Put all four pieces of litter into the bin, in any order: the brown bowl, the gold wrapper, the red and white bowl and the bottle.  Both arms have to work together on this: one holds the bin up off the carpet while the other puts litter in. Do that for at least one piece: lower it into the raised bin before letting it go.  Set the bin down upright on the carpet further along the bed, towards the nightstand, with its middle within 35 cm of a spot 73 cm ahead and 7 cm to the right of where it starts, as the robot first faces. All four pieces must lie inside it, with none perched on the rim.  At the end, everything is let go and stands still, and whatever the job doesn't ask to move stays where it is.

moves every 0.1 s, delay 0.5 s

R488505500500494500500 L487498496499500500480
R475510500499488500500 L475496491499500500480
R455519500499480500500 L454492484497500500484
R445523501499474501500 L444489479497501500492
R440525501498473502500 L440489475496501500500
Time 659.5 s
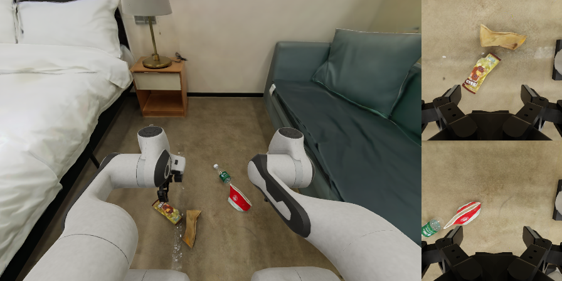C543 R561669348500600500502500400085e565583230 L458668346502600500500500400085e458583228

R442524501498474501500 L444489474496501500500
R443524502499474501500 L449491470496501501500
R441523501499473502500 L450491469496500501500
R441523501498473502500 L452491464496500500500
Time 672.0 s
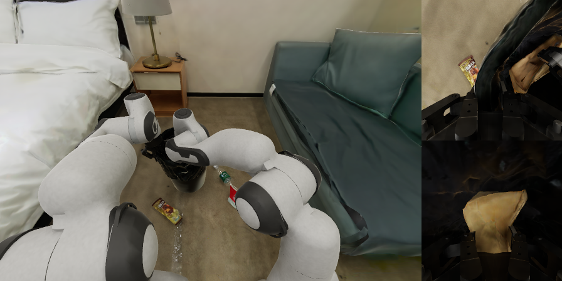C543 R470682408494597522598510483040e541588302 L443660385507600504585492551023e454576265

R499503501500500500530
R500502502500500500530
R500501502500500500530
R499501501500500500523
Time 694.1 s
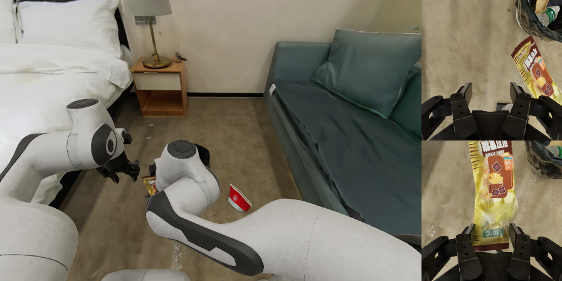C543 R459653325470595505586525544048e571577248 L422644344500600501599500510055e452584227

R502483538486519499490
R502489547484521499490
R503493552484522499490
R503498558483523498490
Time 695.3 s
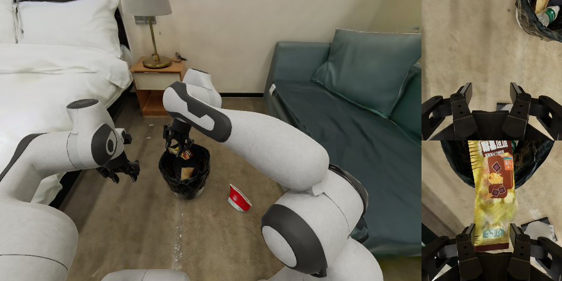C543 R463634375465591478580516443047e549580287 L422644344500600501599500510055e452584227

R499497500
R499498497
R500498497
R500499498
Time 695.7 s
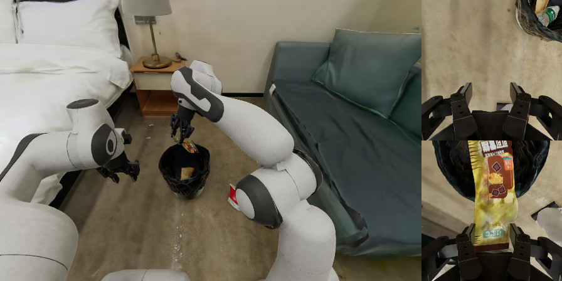C543 R464634392464589471566502425047e543590306 L422644344500600501599500510055e452584227

R500499498
hold
hold
hold
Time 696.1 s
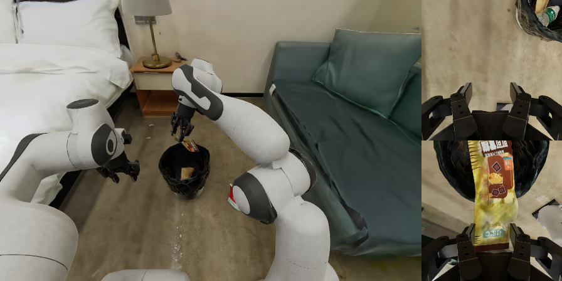C543 R464633394464588470565500424047e542592309 L422644344500600501599500510055e452584227

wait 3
R500510500
R500520500
R500538500
R500547499
R500551499
R499548499
R499546500
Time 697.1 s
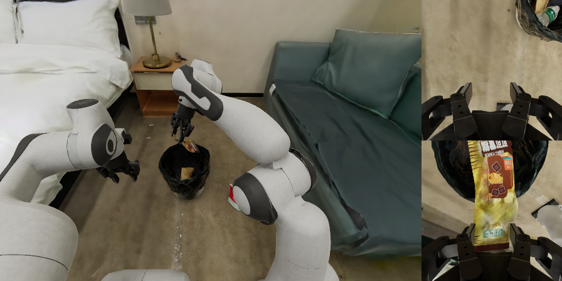C543 R464635393465588469565500424047e542592308 L422644344500600501599500510055e452584227

R499547500
R499549500
R499548500
R499542500
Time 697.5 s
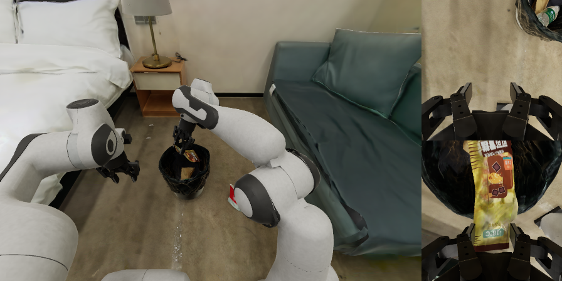C543 R464655393465588469565500424047e542591307 L422644344500600501599500510055e452584227

R498538501
R498531501
R498528501
R498521501
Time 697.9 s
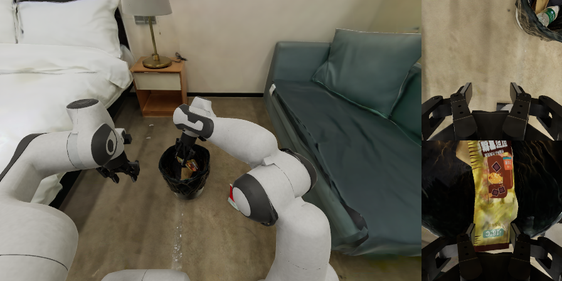C543 R464675393465588469565500424047e541592308 L422644344500600501599500510055e452584227

R498516501
R499510501
R499507501
R499504501500500501523
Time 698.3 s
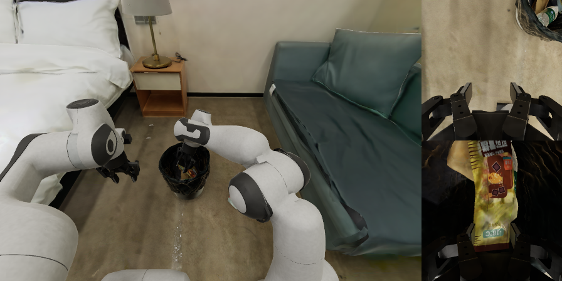C543 R464690392465588469565500424047e540595311 L422644344500600501599500510055e452584227

R499503501500500501523
R499502501500500500523
R498501501500500500514
R498501501500500500506
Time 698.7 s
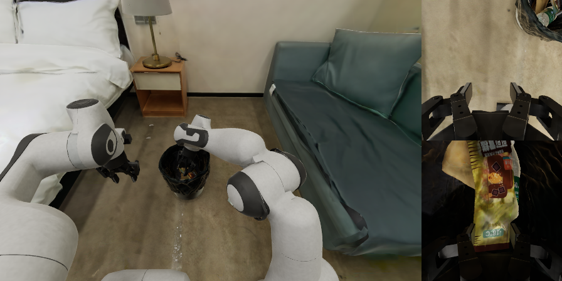C543 R464696392465588470565500424047e539596313 L422644344500600501599500510055e452584227

R499501501
hold
hold
hold
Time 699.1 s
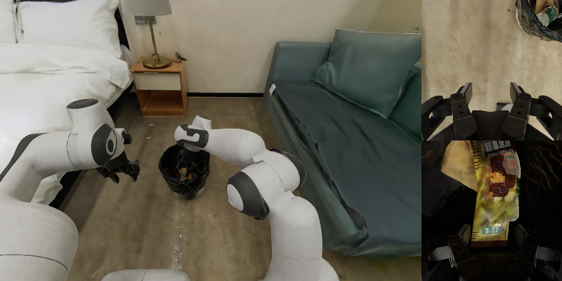C543 R464697392464588469565500424068e539596313 L422644344500600501599500510055e452584227

hold
R503493503
R506485506
R511467508
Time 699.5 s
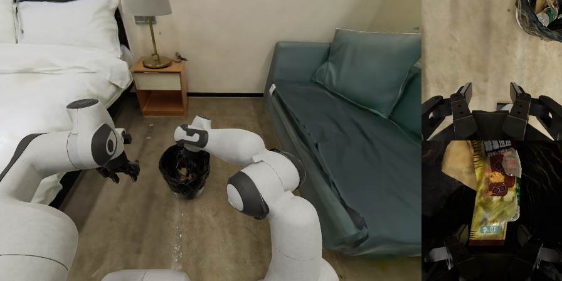C543 R464697393464588469565500424070e539597313 L422644344500600501599500510055e452584227

R513455508
R515447507501498500500
R516447506501496500500
R526463501505488500500
R536477498509481500500
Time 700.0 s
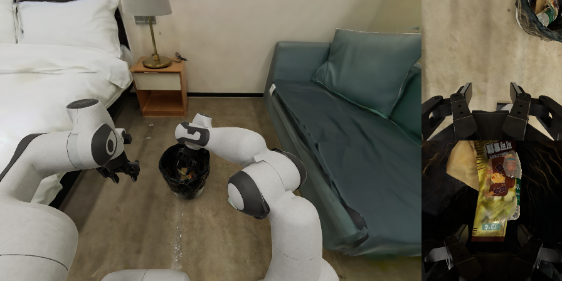C543 R466693395464588470565500424070e540596313 L422644344500600501599500510055e452584227

R545496491512476500500
R548503488513472500500
R549510488513471499500
R549512489513470499500
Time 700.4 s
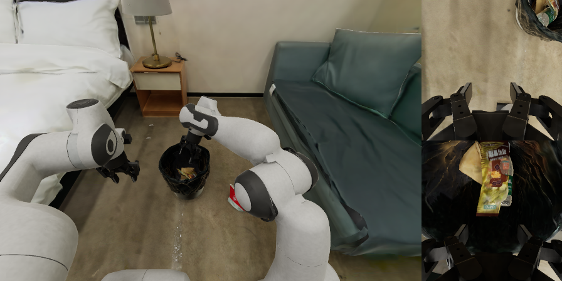C543 R472672398465589470569503428070e544592309 L422644344500600501599500510055e452584227

R548517489511470498500
R549520488510470498500
R548525489509469497500
R548528490509469497500
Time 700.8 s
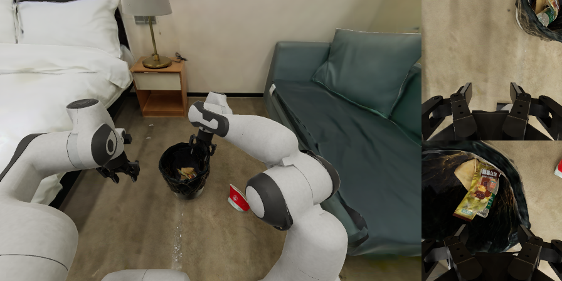C543 R491670396476594475591513460070e549586302 L422644344500600501599500510055e452584227

R547533490507470497500
R547536490506470496500
R542542491505473496500
R536544491504477496500
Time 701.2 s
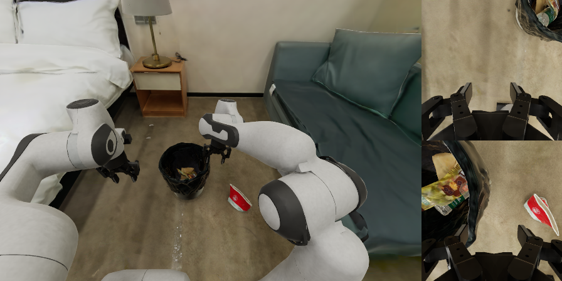C543 R511677392489598482599513508070e554582294 L422644344500600501599500510055e452584227

R523542493502485497500
R515538497501492499500
R505528499501496500500
R504520499
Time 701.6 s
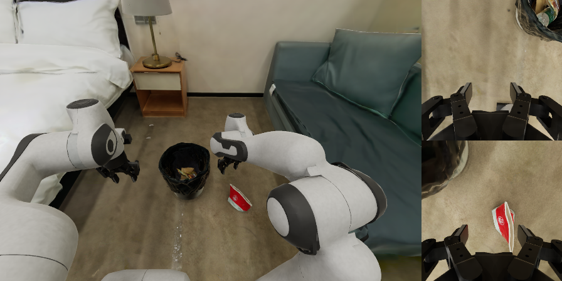C543 R531691389500599490585505552070e557580290 L422644344500600501599500510055e452584227

R501508498
hold
hold
hold
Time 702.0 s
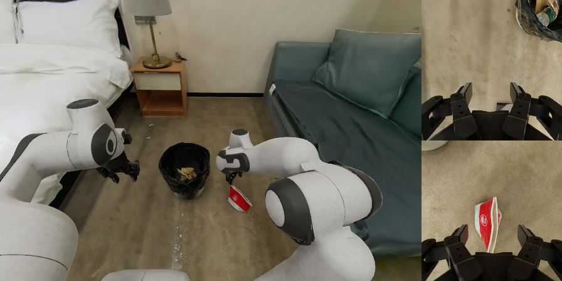C543 R540708387505600493574501568070e557581293 L422644344500600501599500510055e452584227

R501508499
R502518498
R503534497
R504543497
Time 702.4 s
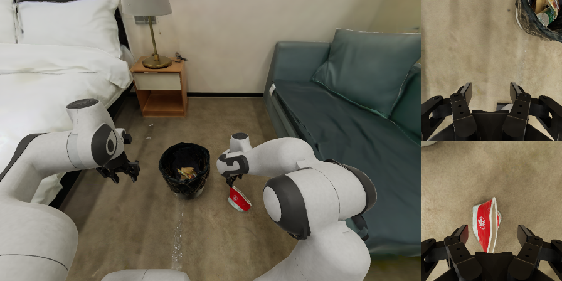C543 R540712387506600494573500568070e557582296 L422644344500600501599500510055e452584227

R503539498
R503531499
R502518500
R502513500
R501507500500500500460
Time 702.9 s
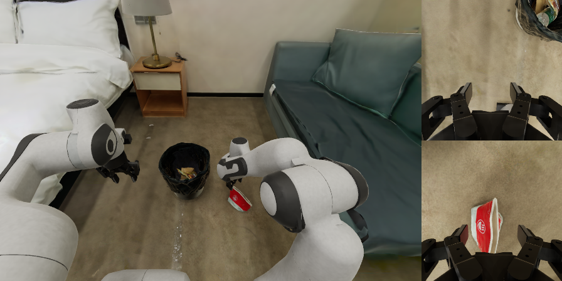C543 R541721385506600493573500568070e556584300 L422644344500600501599500510055e452584227

R501503500500500500460
R500501500500500500460
R500501500500500500460
R501501500500500500460
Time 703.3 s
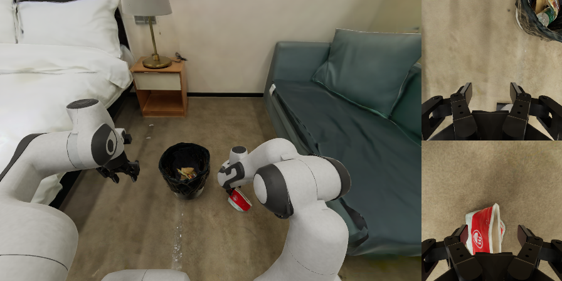C543 R542733385506600493573500568070e555588307 L422644344500600501599500510055e452584227

R501501500500500500460
R501501500500500500468
R500501500500500500470
R500501500500500500470
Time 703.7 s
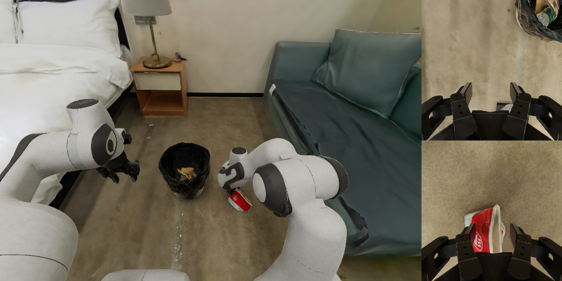C543 R542734385506600494573500568045e555589308 L422644344500600501599500510055e452584227

R500500500500500500470
hold
hold
R500488500
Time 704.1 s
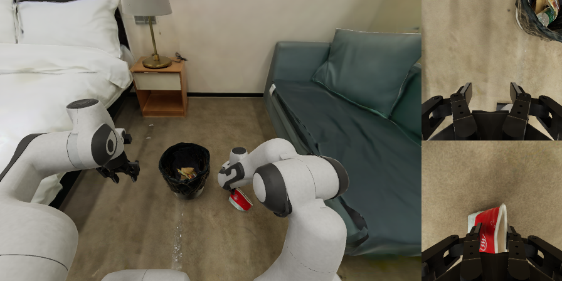C543 R542734385506600494573500568030e555588308 L422644344500600501599500510055e452584227

R500477500
R499456500500503500490
R499444499500505500490
R499438498501509500490
R499439498502513501490
R498440498502516501490
R498439498502518502490
R496440500503520502490
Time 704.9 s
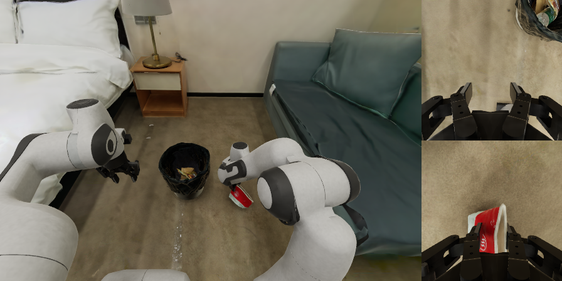C543 R542722386506600494575500566030e557585301 L422644344500600501599500510055e452584227

R493444501503521502490
R487452503502521502490
R481455506502521502490
R476461509502522503490
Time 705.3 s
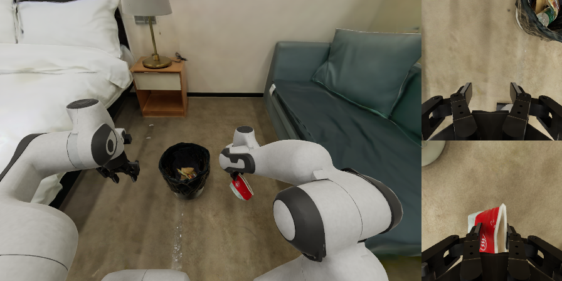C543 R542696386504600497587498549030e559578285 L422644344500600501599500510055e452584227

R472465510502522503490
R466472512502522504490
R462477515502523504490
R456484518502524504490
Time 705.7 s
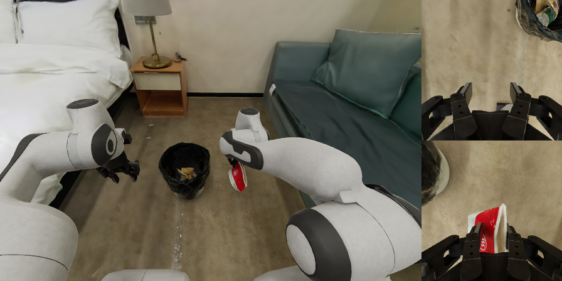C543 R538673388500600502598499519029e561576274 L422644344500600501599500510055e452584227

R453487520501524504490
R447492523501525505490
R445496525501525505490
R443498526502525505490
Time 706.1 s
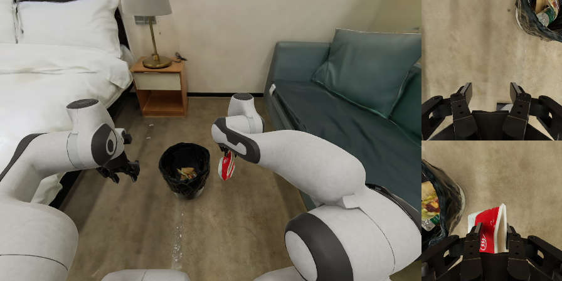C543 R526659393497600507599504485029e559576275 L422644344500600501599500510055e452584227

R442498526502525505490
R451497522501521505490
R460498519500517504490
R473498513500512503490
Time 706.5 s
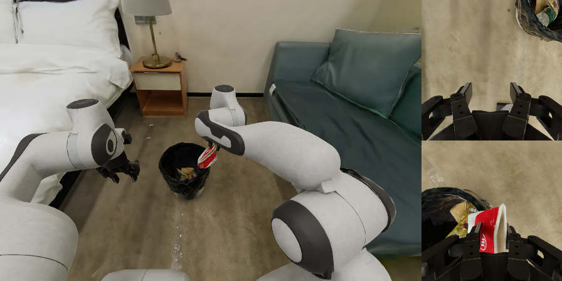C543 R505655401493599511585512450029e555578284 L422644344500600501599500510055e452584227

R479498509500508502490
R491498503500504501490
R498498501
R501499498
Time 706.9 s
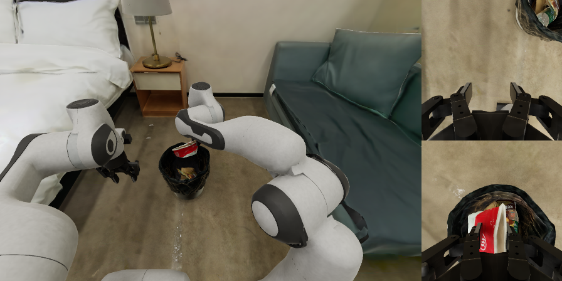C543 R482655411490598516562519424029e549583296 L422644344500600501599500510055e452584227

R500499498
R500499498
R500499498
R500499498
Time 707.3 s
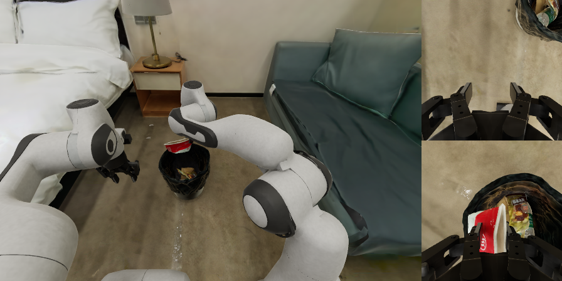C543 R475655415489598518554521418029e546586301 L422644344500600501599500510055e452584227

hold
hold
hold
hold
R500511500
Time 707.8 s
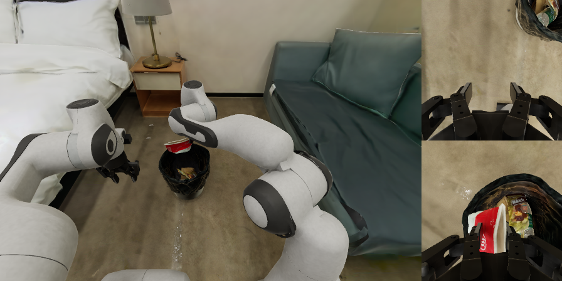C543 R476655414489598518554521418029e546586301 L422644344500600501599500510055e452584227

R500522500
R500542501
R499552502
R499557502
R499554502
R500548502
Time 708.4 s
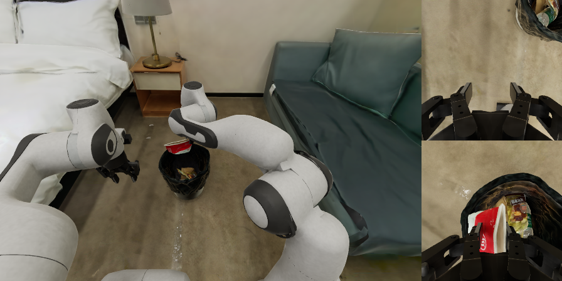C543 R476657414489598517554520418029e546586301 L422644344500600501599500510055e452584227

R500546502
R499539502
R499533501
R499523501
